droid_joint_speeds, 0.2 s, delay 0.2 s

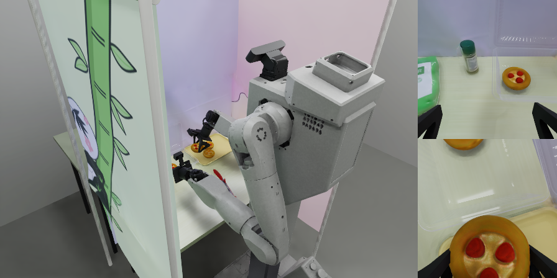R joints -14 -1 15 91 64 -35 86, 585 -15 95, 19 40 -89, 95 -31 6, 67. L joints -30 3 2 -125 3 26 0, 455 241 150, 93 0 -36, -1 -100 -1, 89. Camera -568 875 1149, 63 -53 -56, -65 -76 0

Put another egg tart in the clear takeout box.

[-0.20, 0.00, 0.32, -0.22, -0.20, 0.05, -0.12, 0.33, 0.00, 0.00, 0.00, 0.00, 0.00, 0.00, 0.00, 0.01]
